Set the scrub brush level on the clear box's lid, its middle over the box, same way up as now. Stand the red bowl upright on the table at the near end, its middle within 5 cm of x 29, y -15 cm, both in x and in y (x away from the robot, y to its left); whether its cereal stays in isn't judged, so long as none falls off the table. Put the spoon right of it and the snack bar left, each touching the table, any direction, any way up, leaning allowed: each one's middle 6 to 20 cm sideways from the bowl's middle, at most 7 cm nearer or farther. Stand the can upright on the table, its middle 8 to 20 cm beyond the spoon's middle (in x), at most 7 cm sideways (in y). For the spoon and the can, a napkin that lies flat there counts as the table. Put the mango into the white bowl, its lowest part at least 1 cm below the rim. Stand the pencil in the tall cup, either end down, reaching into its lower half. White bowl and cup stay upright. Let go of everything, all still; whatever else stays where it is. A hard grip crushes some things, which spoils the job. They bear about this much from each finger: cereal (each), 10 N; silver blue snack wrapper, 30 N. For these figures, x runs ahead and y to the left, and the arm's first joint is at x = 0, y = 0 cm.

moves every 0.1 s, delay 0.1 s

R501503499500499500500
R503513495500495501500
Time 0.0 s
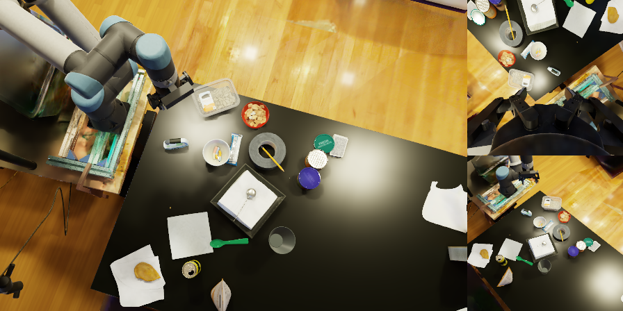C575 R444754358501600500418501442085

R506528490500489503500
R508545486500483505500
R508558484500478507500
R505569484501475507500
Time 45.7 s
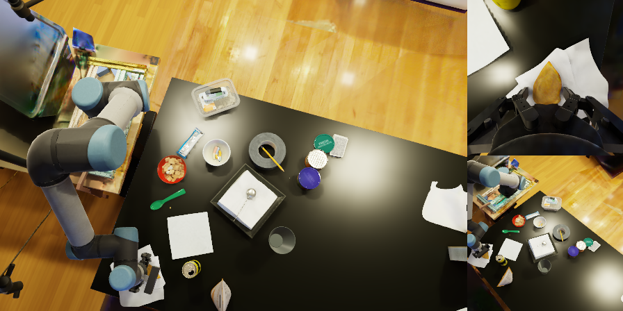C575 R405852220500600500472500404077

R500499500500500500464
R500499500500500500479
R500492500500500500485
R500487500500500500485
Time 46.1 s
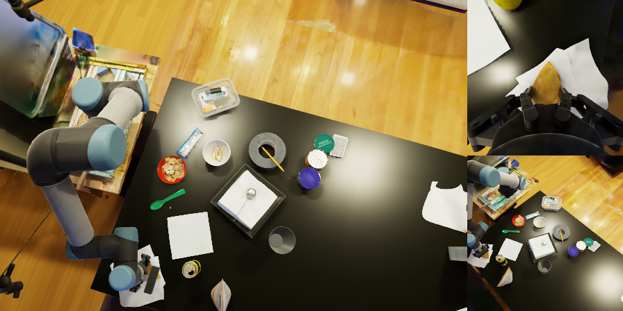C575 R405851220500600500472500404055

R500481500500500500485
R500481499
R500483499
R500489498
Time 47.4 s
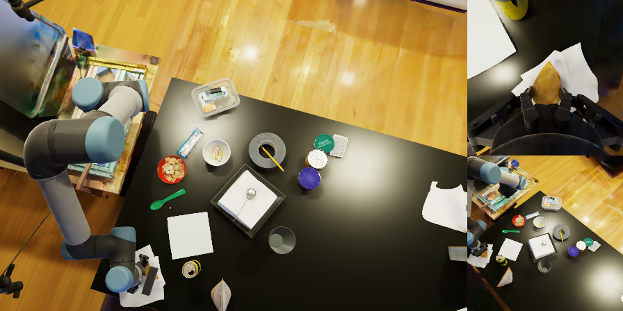C575 R405844220500600500472500404055

R505499503
R519495511502501500490
R540490524504502501490
R560484539507503502490
R575478555508504503490
R583473570509504505490
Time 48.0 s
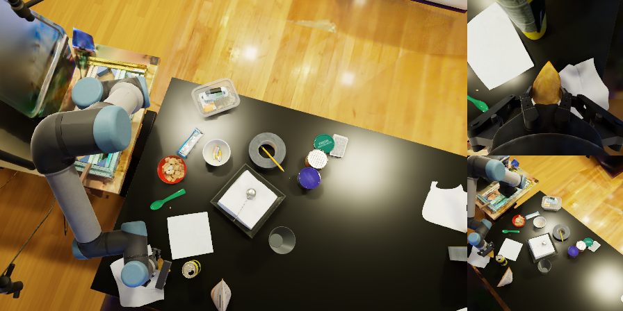C575 R420840230498600506470505405055

R587469585509505507490
R585466598510504510490
R578463610509505512490
R567461617507504513490
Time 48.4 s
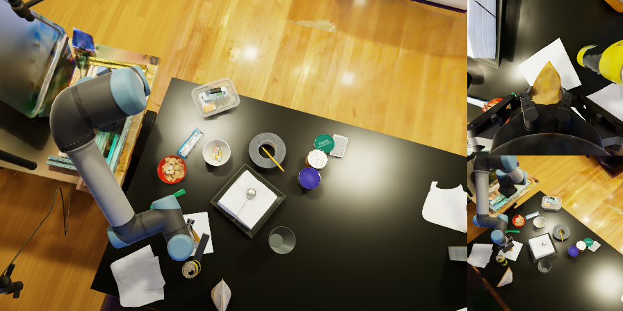C575 R450829260489598518463513408055

R555460620505504515490
R541460620503504516490
R528462615502503516490
R516464605499503515490
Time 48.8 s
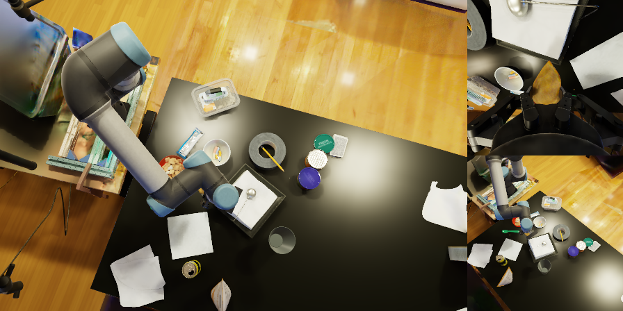C575 R469815303473593525456511411055

R507468592499501513490
R500473576497501512490
R497480557498500509490
R497489536498501506490
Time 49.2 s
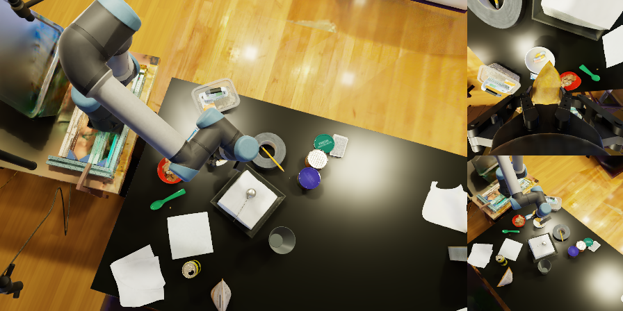C575 R472803334459588524453503412055

R499496516
R500499505
hold
hold
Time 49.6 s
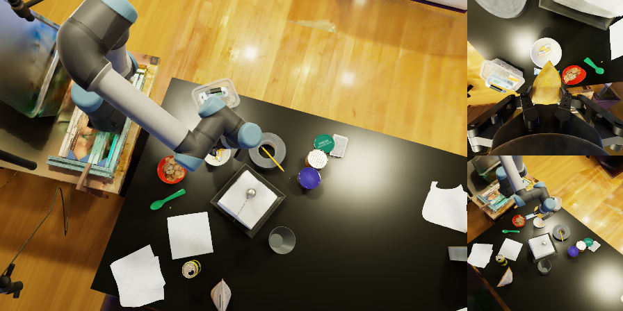C575 R471801340456586524452500412055

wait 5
R501511499
R503538498
R503570498
R500589500
R495586503
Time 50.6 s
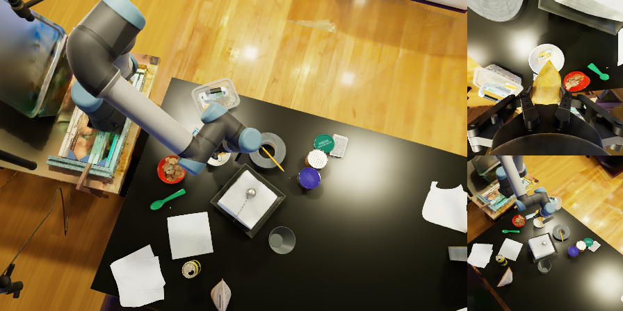C575 R472816340456587523453500412055

R494562504
R495531503
R498509501
R499502500
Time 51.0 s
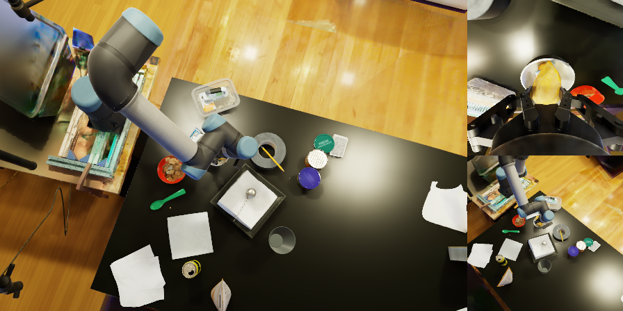C575 R471836341456587523453500412055

R499502500
R499502500
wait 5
R500500500500500500515
R500500500500500500515
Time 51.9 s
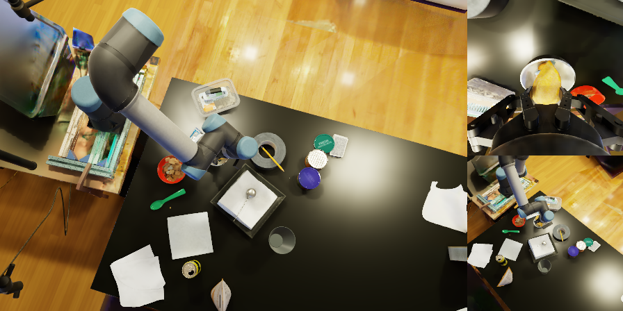C575 R471836341456586524452500412055

R503495499500500500515
R505489497500500500507
R508485496
R509484496
